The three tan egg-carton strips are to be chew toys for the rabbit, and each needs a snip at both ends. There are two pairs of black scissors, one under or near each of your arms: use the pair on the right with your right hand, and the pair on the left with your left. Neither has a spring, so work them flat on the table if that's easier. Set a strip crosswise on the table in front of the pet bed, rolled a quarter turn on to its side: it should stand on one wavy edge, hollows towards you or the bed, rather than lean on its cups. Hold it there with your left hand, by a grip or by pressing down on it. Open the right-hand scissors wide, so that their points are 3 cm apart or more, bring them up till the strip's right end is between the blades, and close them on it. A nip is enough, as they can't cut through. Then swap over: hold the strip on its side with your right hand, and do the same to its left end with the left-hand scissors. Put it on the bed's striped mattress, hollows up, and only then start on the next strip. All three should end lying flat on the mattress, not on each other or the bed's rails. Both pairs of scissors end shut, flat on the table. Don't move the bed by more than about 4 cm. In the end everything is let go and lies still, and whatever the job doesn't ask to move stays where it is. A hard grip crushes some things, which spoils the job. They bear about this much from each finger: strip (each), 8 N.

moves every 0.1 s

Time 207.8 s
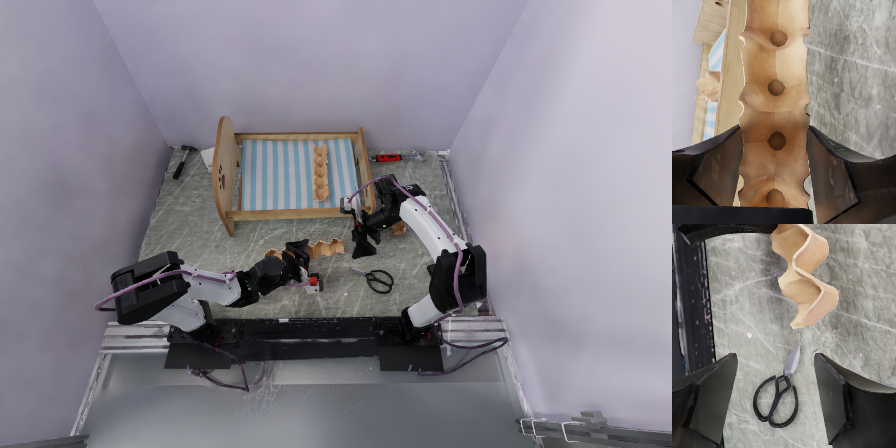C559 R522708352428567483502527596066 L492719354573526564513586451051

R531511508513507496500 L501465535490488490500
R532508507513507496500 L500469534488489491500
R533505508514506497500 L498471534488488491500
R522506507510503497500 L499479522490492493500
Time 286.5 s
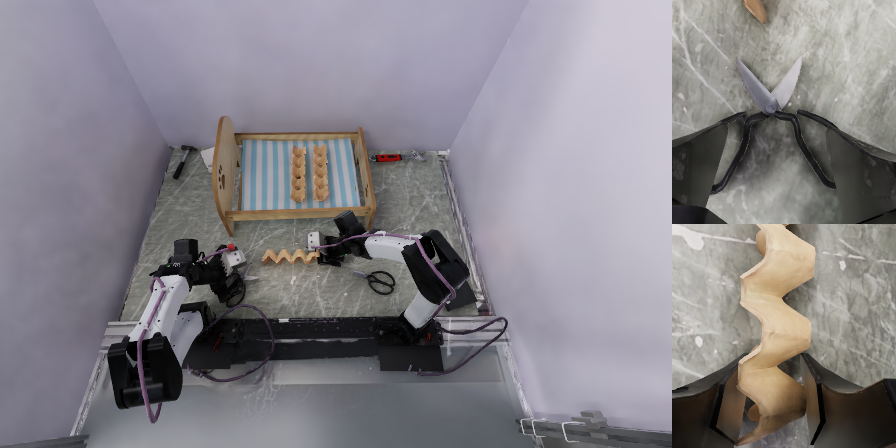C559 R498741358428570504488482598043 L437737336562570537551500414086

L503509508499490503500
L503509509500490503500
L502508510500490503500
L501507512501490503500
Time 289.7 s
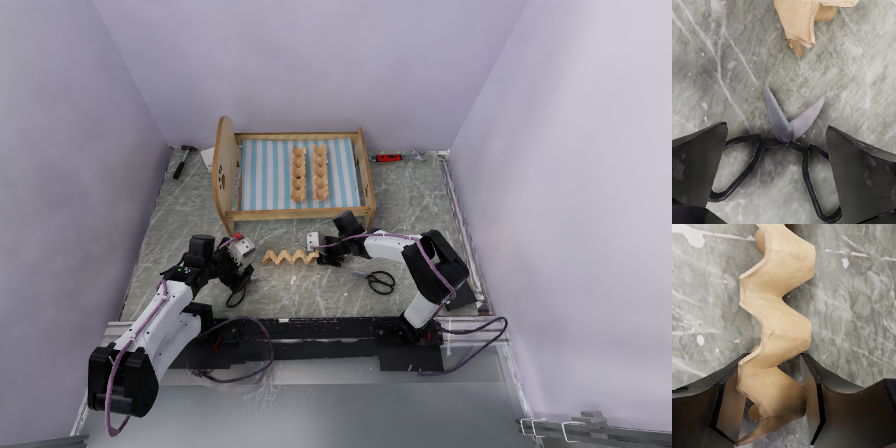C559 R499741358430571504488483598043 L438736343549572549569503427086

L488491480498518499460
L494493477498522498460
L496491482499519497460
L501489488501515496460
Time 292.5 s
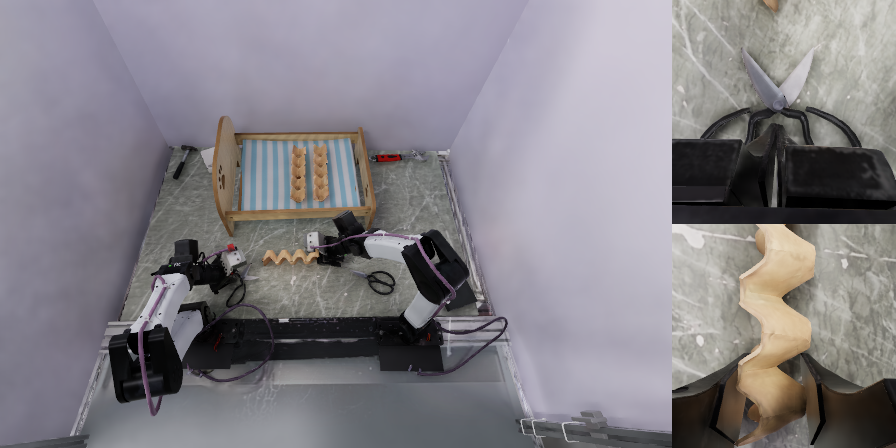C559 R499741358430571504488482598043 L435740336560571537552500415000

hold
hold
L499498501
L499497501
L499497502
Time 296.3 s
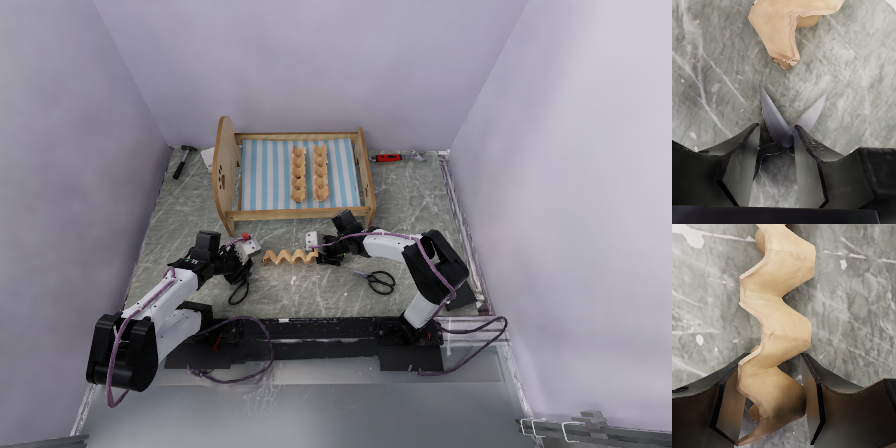C559 R499740358431572504487482598043 L444740344556572541558501418030

R500502500 L500502498
R500502500 L500502498
R500502500 L500501498
L500501498
L500501498
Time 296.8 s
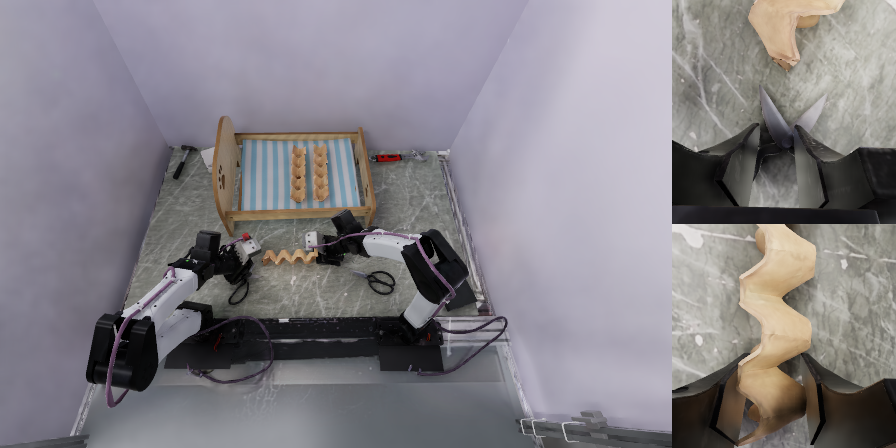C559 R498740359431573504487483598043 L444740344556572541558501418030

L500501498
L500501498
L500501498
L499493497
L498485496
L494485493500504499540
L492485493501506499540
L491489492501508499528
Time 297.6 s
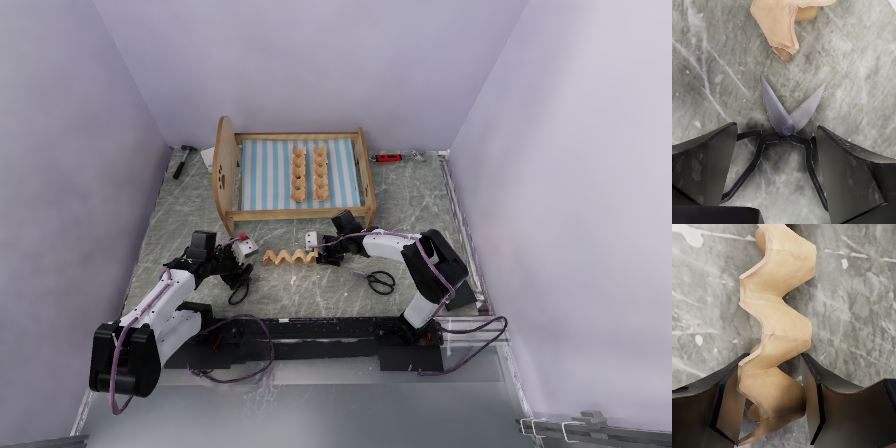C559 R498740359431573504487483598043 L441738343556573540557501418069

L494492490500509499500
L497491491501510498500
L498491492501510498500
L498491493501510498500
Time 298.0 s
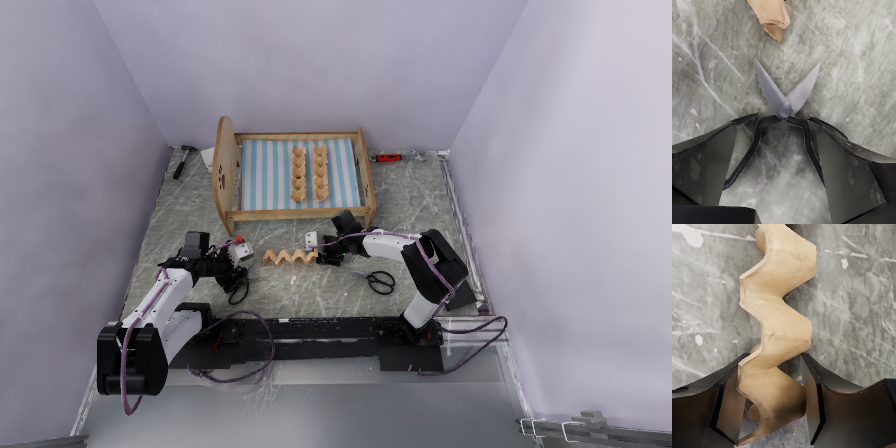C559 R498740359431573504487483598043 L439737340558573536552501415070

L497492493501509498500
L499492495501507497500
L502492496501506497500
L504492498501504497500
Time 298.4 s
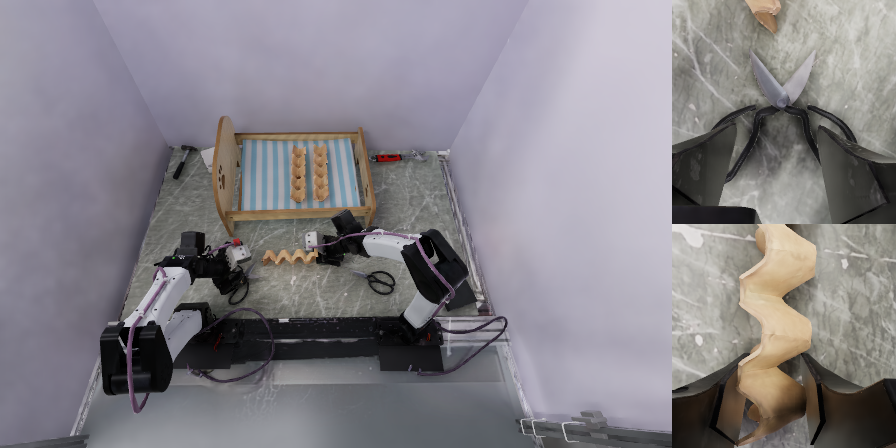C559 R498740359431573504487483598043 L437737339559573533548501412070

L504491500501503497500
L504491501501502497500
L504491501501502497500
L503492501501502497500
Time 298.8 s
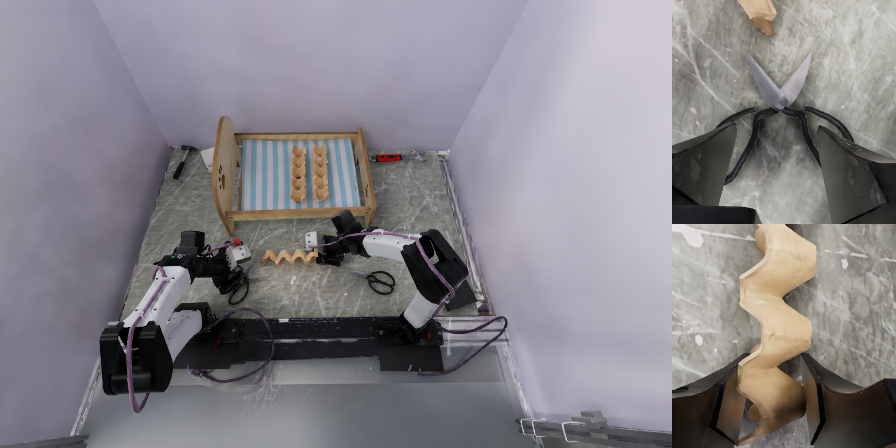C559 R498740359431573504487483598043 L438736339561572533546501411070

L502496500
hold
hold
hold
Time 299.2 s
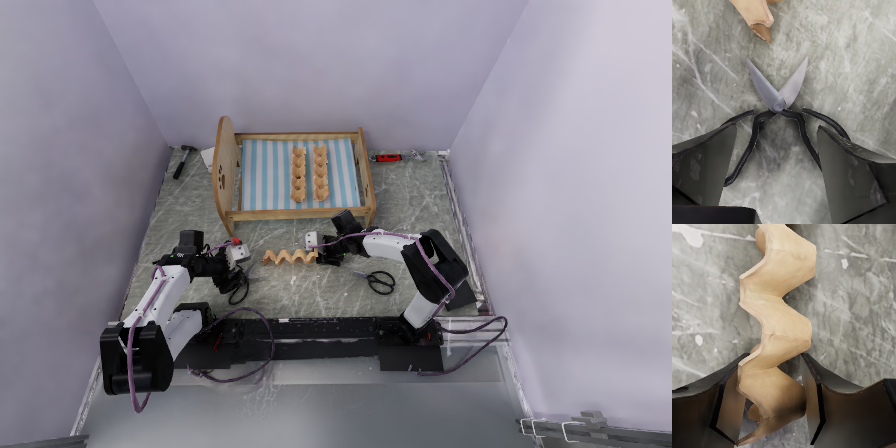C559 R498740359431573504487483598043 L438735339562571532545501411070

hold
hold
L499505500500499500506
L499509500500499500506
L499512500
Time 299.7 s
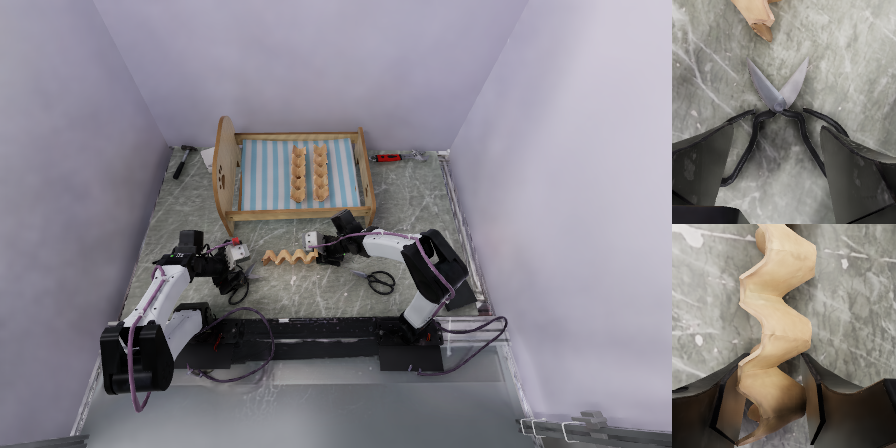C559 R498740359431573504487483598043 L438735339562571532546500411075

L499512499
L499514497
L499515497
L500517497
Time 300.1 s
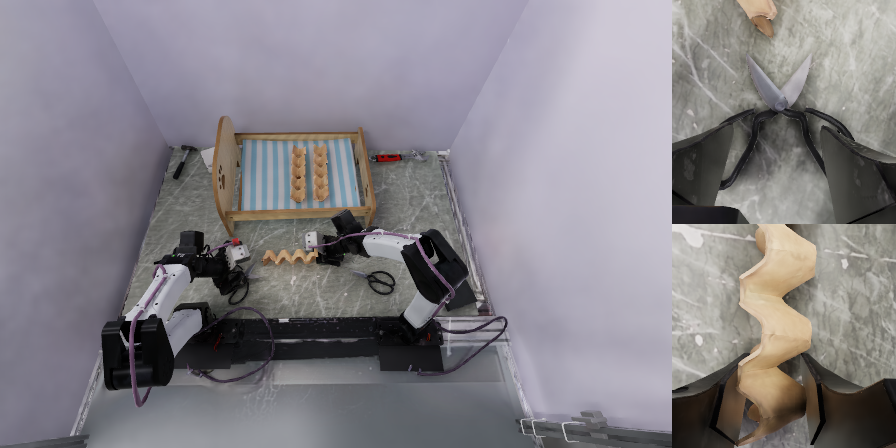C559 R498740359431573504487483598043 L438738339562572532546499411076

L500517497
L500514497
L500510498
L500508498
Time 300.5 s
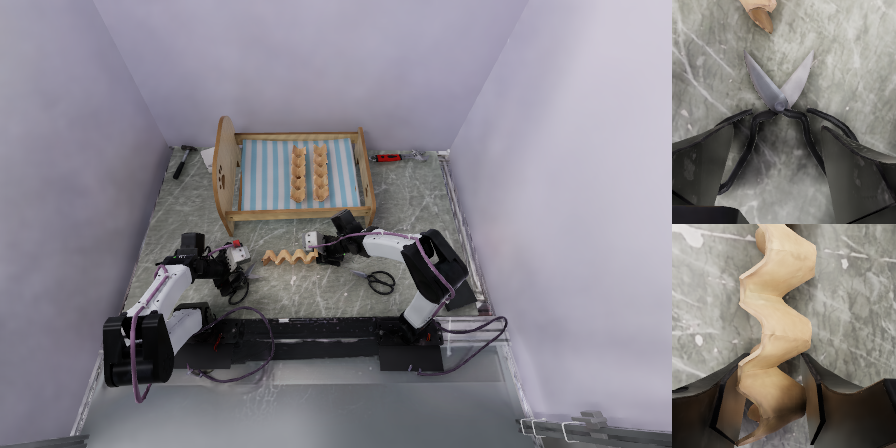C559 R498740359431573504487483598043 L438739339562572532546499411076

L500508497
L500508496
L500508496
L500507496
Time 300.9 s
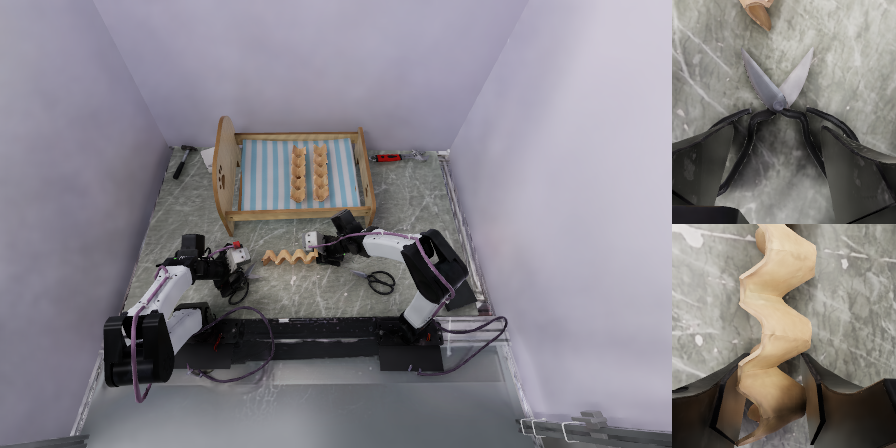C559 R498740359431573504487483598043 L438741338562571532546500411076

L500503498
L500503498
L500503498
L500502497
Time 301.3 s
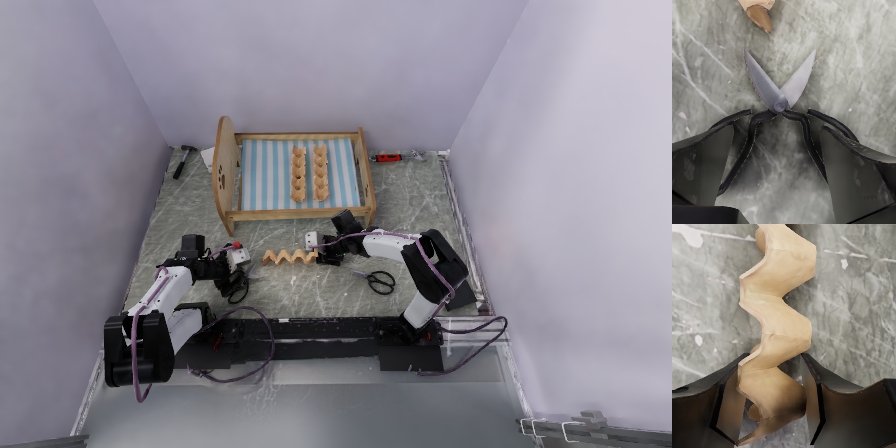C559 R498740359431573504487483598043 L438741339563570533546501411076

L499502497
L499502497
L499502496
L499502497
L499502497
L499502497
L499502497498499501511
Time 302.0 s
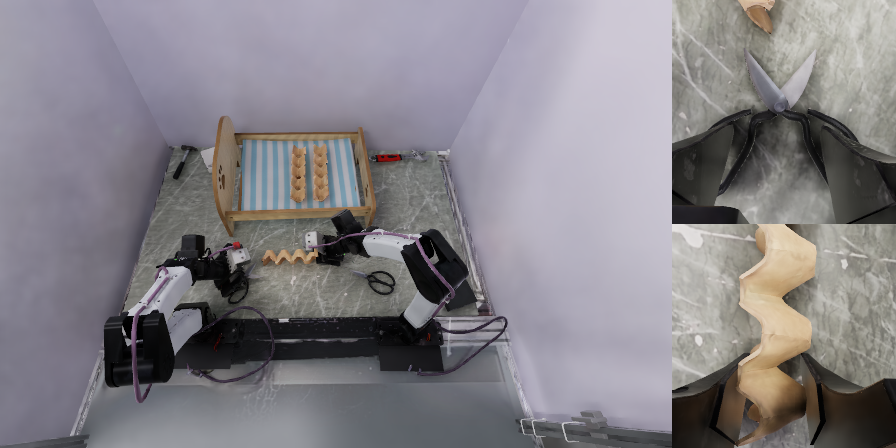C559 R498740359431573504487483598043 L438741339563570533545501411077

L499502497498499501511
L499502497499499501507
L498502498
L498502498
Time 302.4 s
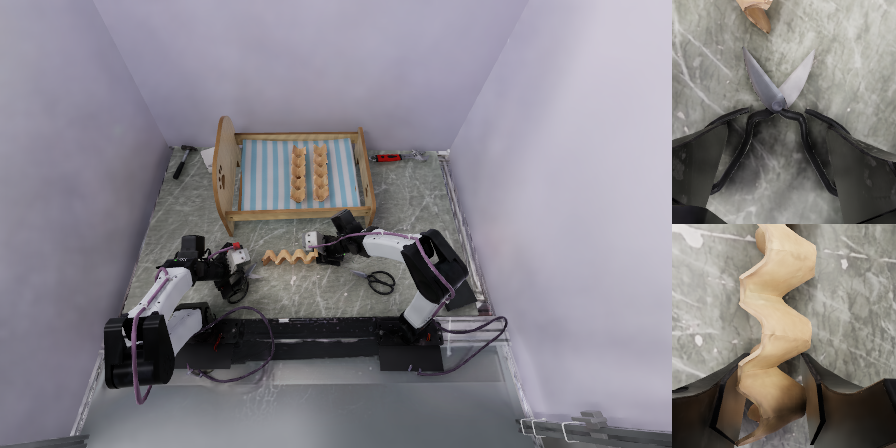C559 R498740359431573504487483598043 L438741339563570533546501411086

L498502499
L501502500498497501500
L503501502498495501500
L506501504499493501500
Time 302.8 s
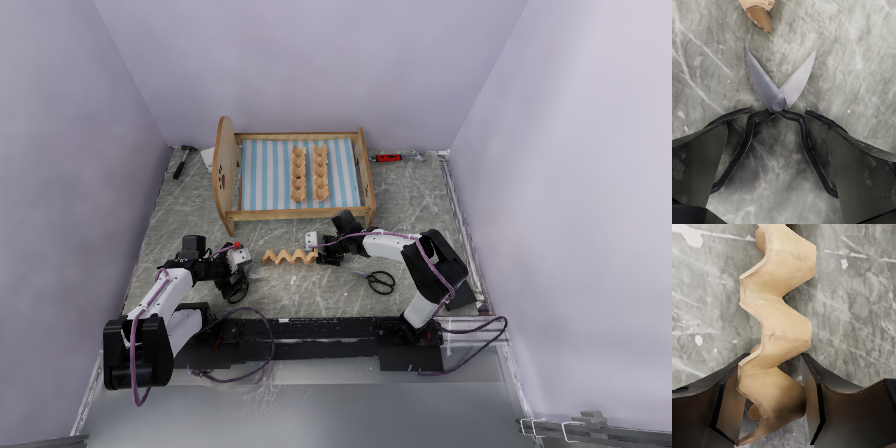C559 R498740359431573504487483598043 L438741339562571534547501412086

L508501505499492501500
L509500506499492500500
L509499508500492499500
L509499510501492499500
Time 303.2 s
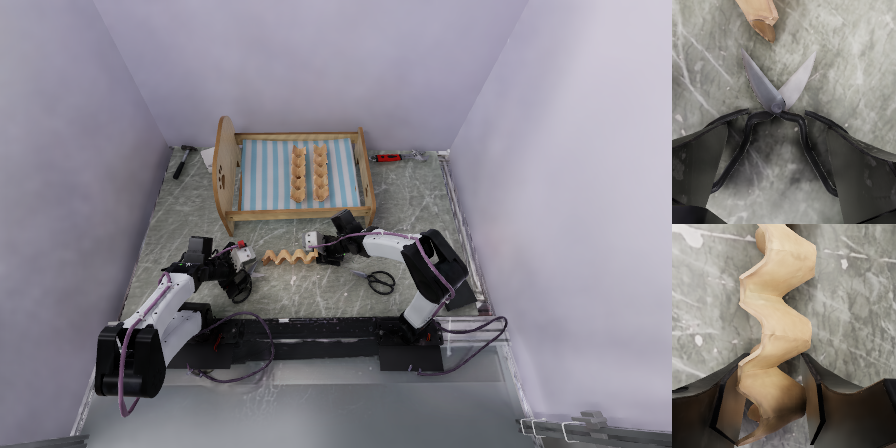C559 R498740359431573504487483598043 L441741340558572537553501415086

L509499510501492499500
L510499509501492499500
L509499509501492499500
L507499507501494498500
